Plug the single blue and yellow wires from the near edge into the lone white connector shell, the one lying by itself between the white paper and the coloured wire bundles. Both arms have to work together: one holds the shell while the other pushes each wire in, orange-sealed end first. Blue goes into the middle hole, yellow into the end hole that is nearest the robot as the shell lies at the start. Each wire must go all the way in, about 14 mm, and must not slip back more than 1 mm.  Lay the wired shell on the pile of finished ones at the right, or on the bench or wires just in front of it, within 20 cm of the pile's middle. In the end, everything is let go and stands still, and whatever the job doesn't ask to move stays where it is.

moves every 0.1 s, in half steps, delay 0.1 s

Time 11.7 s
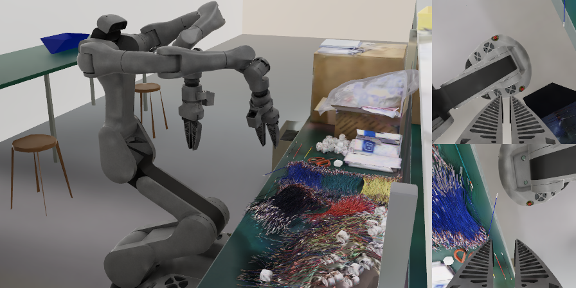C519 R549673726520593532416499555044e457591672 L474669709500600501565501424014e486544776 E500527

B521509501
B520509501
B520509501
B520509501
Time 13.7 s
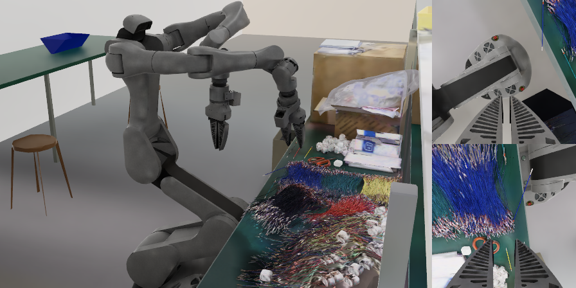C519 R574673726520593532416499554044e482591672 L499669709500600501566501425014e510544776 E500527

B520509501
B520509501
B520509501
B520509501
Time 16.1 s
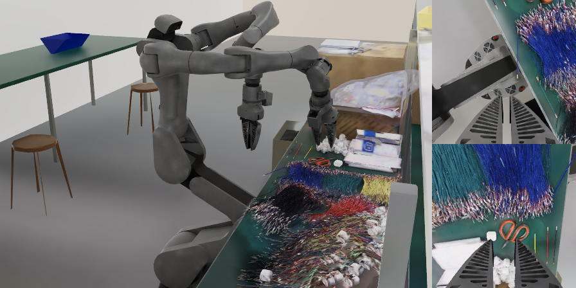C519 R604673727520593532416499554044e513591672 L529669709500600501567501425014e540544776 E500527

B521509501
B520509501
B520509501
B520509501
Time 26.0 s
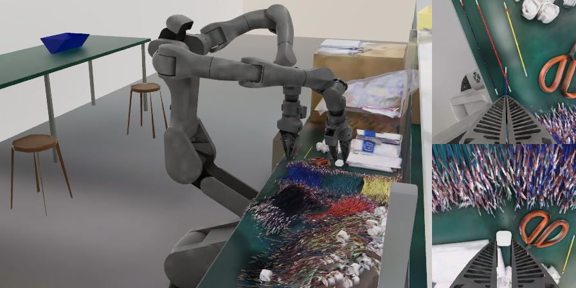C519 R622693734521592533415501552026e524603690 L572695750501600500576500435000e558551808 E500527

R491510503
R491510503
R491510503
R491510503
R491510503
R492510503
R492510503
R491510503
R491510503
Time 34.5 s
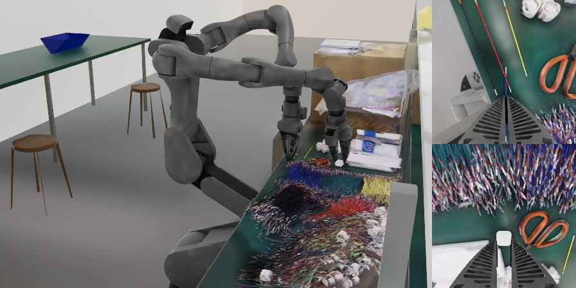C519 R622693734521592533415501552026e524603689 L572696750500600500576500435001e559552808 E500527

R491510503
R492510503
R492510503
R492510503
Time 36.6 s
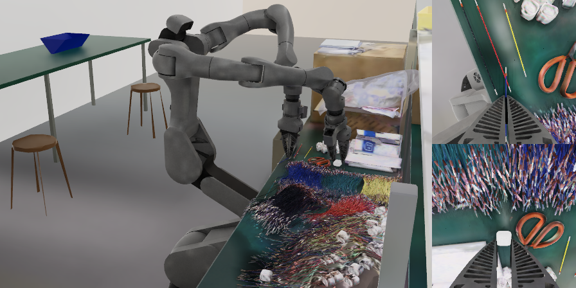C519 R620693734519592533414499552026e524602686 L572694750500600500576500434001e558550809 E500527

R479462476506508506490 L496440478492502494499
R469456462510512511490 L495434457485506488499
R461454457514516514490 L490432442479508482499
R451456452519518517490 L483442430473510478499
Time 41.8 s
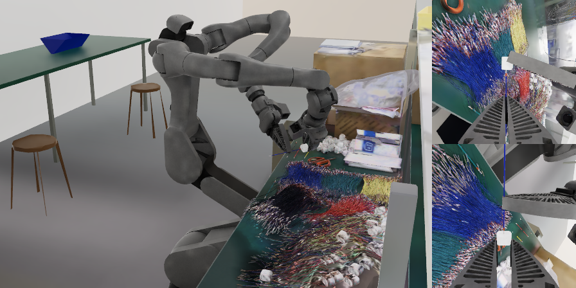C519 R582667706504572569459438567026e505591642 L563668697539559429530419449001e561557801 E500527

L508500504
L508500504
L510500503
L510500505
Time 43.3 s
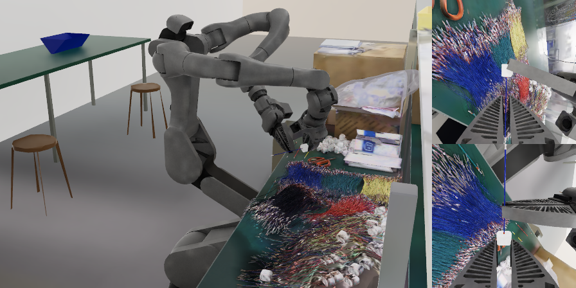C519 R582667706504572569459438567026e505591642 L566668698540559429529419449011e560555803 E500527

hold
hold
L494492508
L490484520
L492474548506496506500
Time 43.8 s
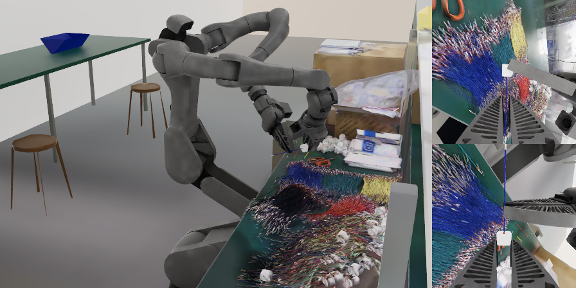C519 R582667706504572569459438567026e505591642 L565668700540559429529419449011e560554805 E500527

L498468566510490511500
L516474586517482517500
L531480597521478524500
L540482590522476526500e429422574
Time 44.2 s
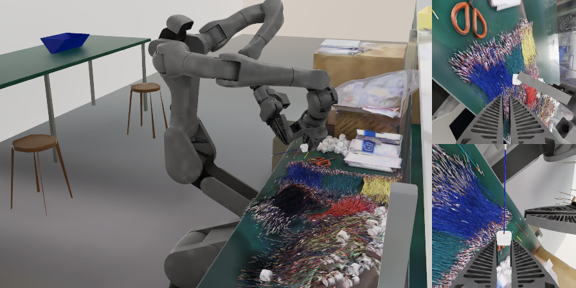C519 R582667706504572569459438567026e505591642 L565665715538570440542429443011e553543816 E500527

L548482576521474524500e437438550
L553488570521476524500
L551496571522476526500
L551500571522474526500
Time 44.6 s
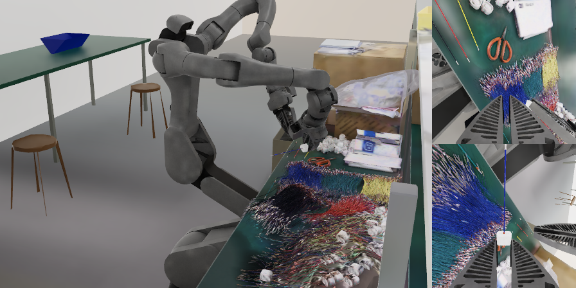C519 R582667706504572569459438567026e505591642 L573665732531586460564450442011e542533826 E500527

L550506569524474525500
L547514572525476527500
L547516572525476527500
L547528579525474529500
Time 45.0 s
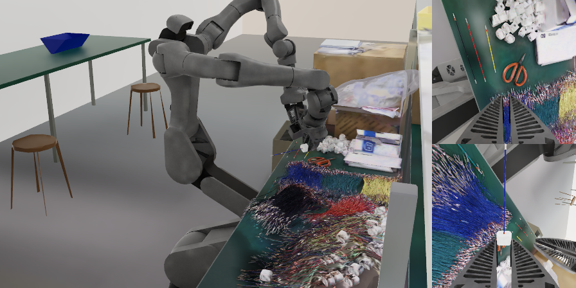C519 R582667706504572569459438567026e505591642 L583666748519596480581473448011e541530823 E500527

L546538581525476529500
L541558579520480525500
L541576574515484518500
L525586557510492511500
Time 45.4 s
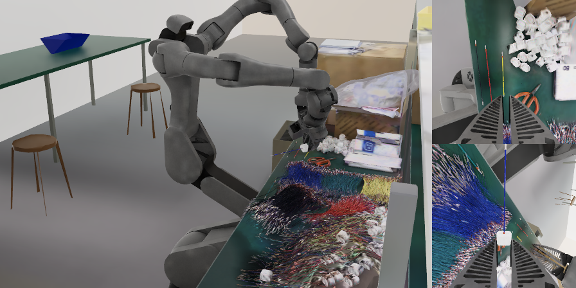C519 R582667706504572569459438567026e505591642 L592674764504600497591496459011e547534815 E500527

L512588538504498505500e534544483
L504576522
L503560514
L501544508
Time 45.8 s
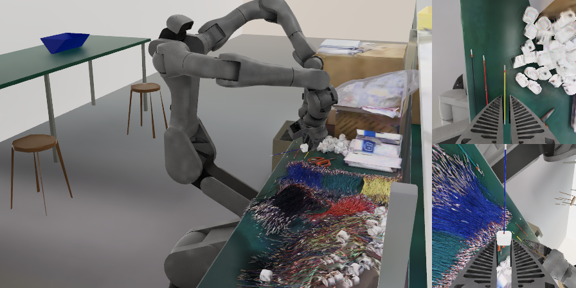C519 R582667706504572569459438567026e505591642 L596689771501600500592500461011e553542812 E500527

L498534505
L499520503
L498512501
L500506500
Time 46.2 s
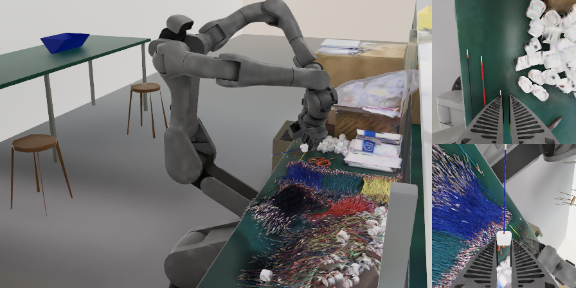C519 R582667706504572569459438567026e505591642 L595695772500600500592500461011e555546812 E500527

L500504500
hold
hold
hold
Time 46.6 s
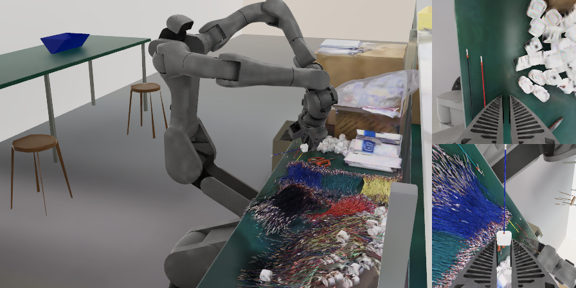C519 R582667706504572569459438567026e505591642 L595695772500600500592500461011e555546812 E500527

hold
L492494488
L484484478
L467482461
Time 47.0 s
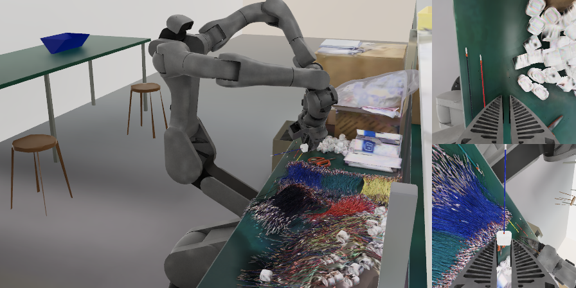C519 R582667706504572569459438567026e505591642 L595695771500600500592500461011e555545811 E500527

L460484448
L468492465
L470502475
L468506471
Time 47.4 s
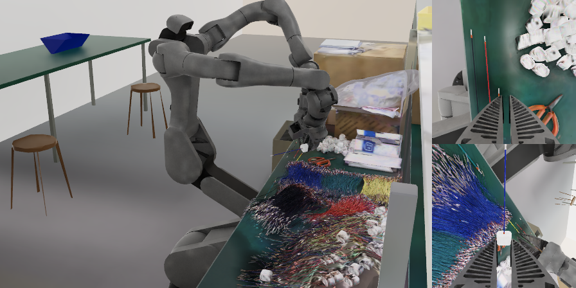C519 R582667706504572569459438567026e505591642 L589692762501600500592499461011e555543807 E500527

L469508473
L474508480
L481504490
L485506493
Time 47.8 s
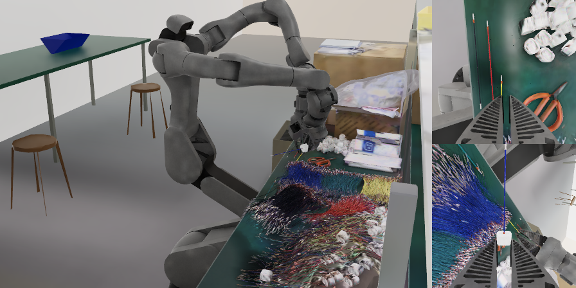C519 R582667706504572569459438567026e505591642 L585693756501600500592499461011e555544804 E500527

L484508491
L484510491
L485508495
L486508497
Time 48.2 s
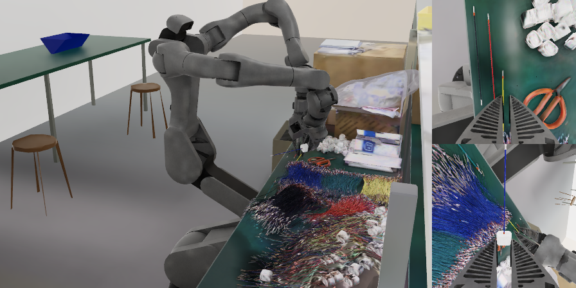C519 R582667706504572569459438567026e505591642 L583694754501600500592499461011e556545802 E500527

L489506498
L488506496
L488508496
L491506499
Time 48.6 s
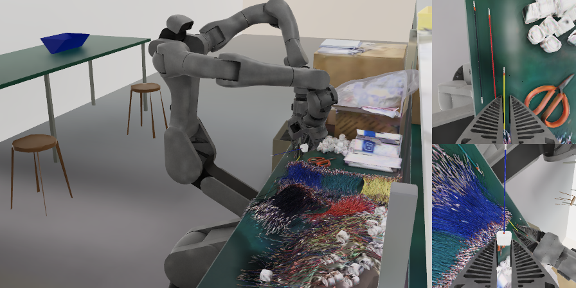C519 R582667706504572569459438567026e505591642 L582695752501600500592499460011e556545801 E500527

L494502502
L497500503
L497500503
L497500503
hold
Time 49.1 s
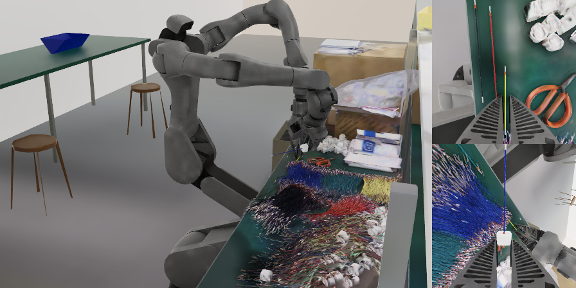C519 R582667706504572569459438567026e505591642 L581695752500600500592500461011e556546800 E500527

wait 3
L498502501
L500504500
L500506500
L500504500
L502504499
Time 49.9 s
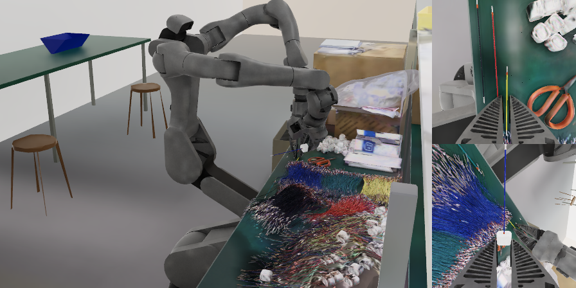C519 R582667706504572569459438567026e505591642 L581696753500600500592500461011e556546800 E500527

L504502499500502500495
L502502499500502500495
L503502497
L503502497
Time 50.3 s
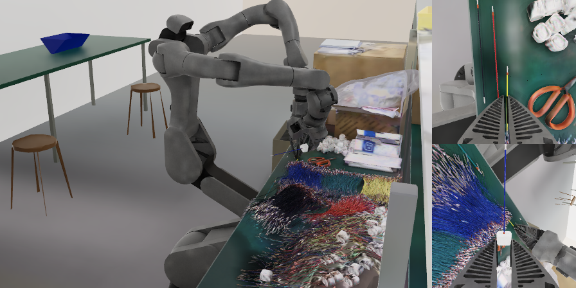C519 R582667706504572569459438567026e505591642 L581696753500600501592501461004e556546800 E500527

L503502497
hold
hold
L502502499
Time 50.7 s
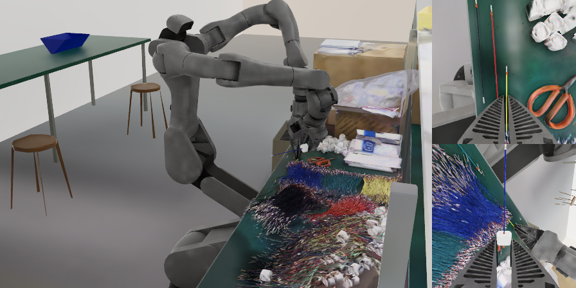C519 R582667706504572569459438567026e505591642 L581696753500600500592500460004e556546800 E500527

L502504499
hold
L502502499500500500496
hold
L501500502
L501500502
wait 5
L500500500
L500498500
L498496501500502500499
L496494499
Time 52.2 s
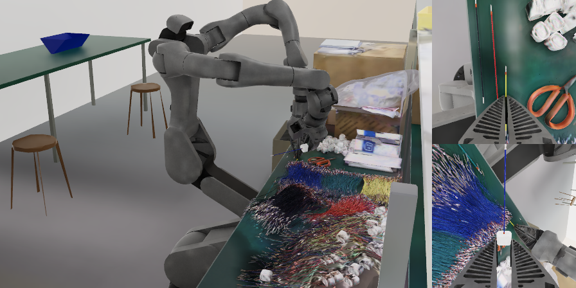C519 R582667707504572569459438567026e505591642 L581696753500600500592500460001e556546800 E500527

L490492497500508500499
L486492496500514500499
L479492495501520502499
L475492494501522502499
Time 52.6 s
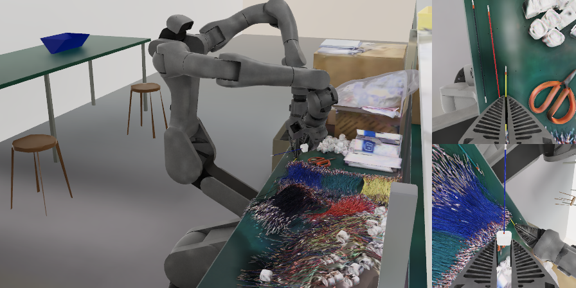C519 R582667707504572569459438567026e505591642 L579695752500600500589500454001e556545800 E500527

L472494493500522500499
L475496494500520500499
L480496497500518500499
L485496499500512500499
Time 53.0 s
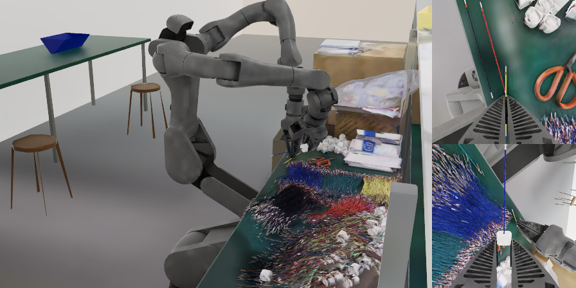C519 R582667707504572569459438567026e505591642 L575695751500600500581500441001e555543799 E500527

L487496498501510502499
L487496498501512502499
L489498498500510500499
L491500499
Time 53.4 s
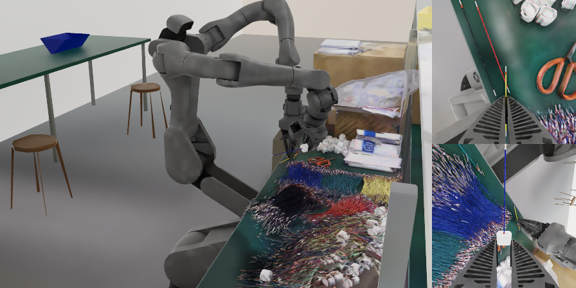C519 R582667707504572569459438567026e505591642 L573695750500600500576500435001e554542799 E500527

L497502499
L500504500
L500506500
hold
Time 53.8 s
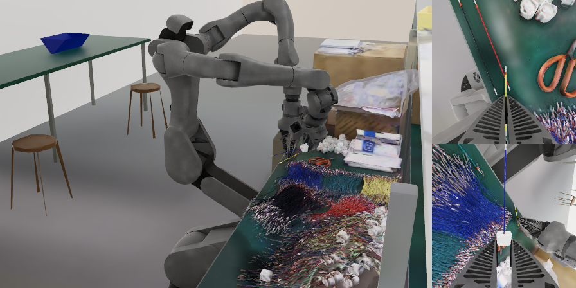C519 R582667707504572569459438567026e505591642 L572695750500600500575500434001e554542799 E500527

hold
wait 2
L503500501500500500514
L501500502500500500508
L500502500500500500505
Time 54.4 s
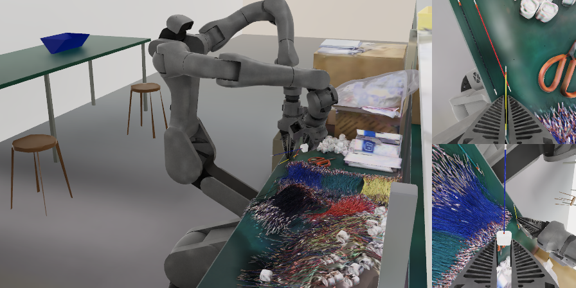C519 R582667707504572569459438567026e505591642 L572696750500600500575500434006e554542798 E500527

L500504500
L498506501
L498506501
L501504502503500501492
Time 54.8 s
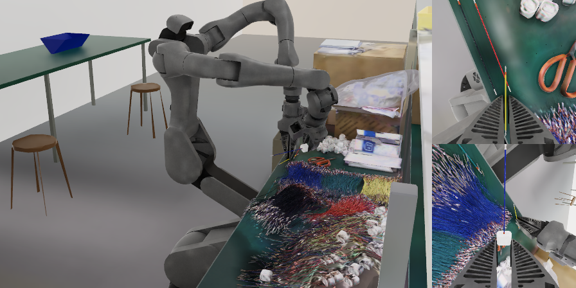C519 R582667707504572569459438567026e505591642 L572696750500600500575500434008e554543798 E500527

L501502502502500499492
hold
hold
hold
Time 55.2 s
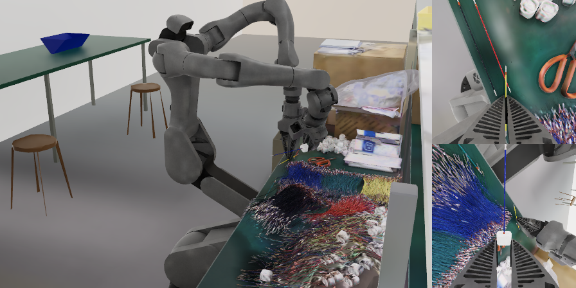C519 R582667707504572569459438567026e505591642 L572696750501600500575500434001e554543798 E500527

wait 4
L498496501
L498492501
L497482499
L497472499
L494456494496500499499
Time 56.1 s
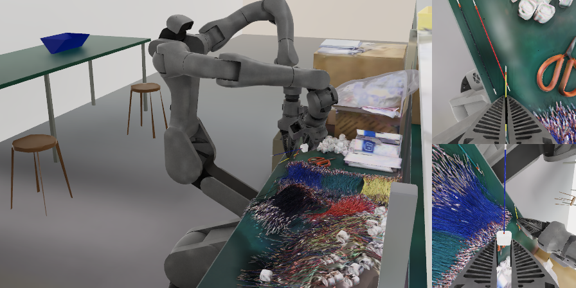C519 R582667707504572569459438567026e505591642 L572694750501600500575499434001e553541799 E500527

L490444489492502496499
L482432474488504491499
L480426462482506485499
L473428454476510481499
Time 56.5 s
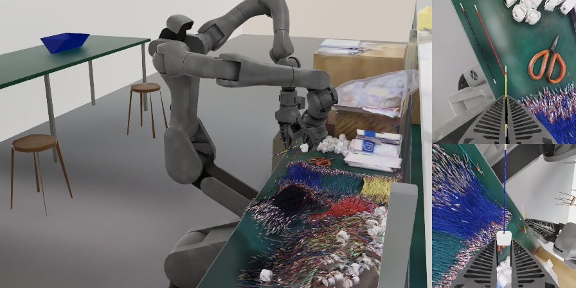C519 R582667707504572569459438567026e505591642 L570683746505600493573492432001e549534804 E500527

L467434448473512478499
L464444447473512478499
L463454449473512478499
L463464449473512478499
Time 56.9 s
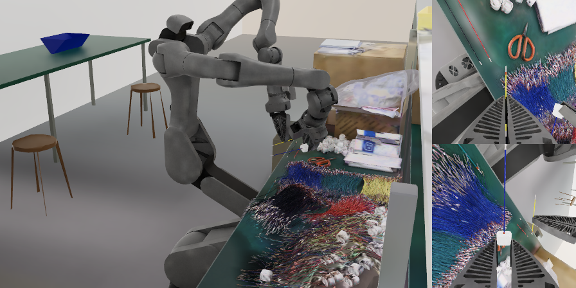C519 R582667707504572569459438567026e505591642 L564671734520594473563467430001e543529813 E500527

L461470450473512478499
L461476450474512480499
L460480453474512480499
L460484453476512479499
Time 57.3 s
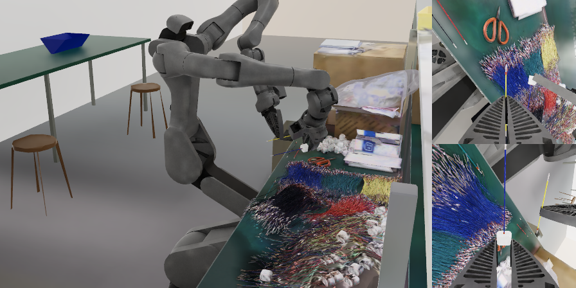C519 R582667707504572569459438567026e505591642 L558663721532581451549442435001e544530814 E500527

L457490452476512481499e538532427
L463498443476514481499e543548406
L468500435476514479499
L493526445487510488499
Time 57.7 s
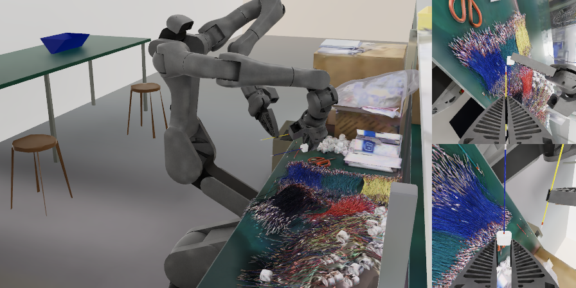C519 R582667707504572569459438567026e505591642 L552657708539563433532422446001e551537802 E500527

L516548454499506496499
L530542464
L526534472
L521524482
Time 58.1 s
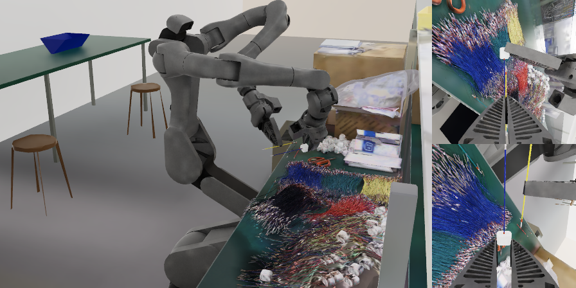C519 R582667707504572569459438567026e505591642 L556664699540558429527419448001e556546791 E500527

L515518488
L508512493
L503508497
L499504498
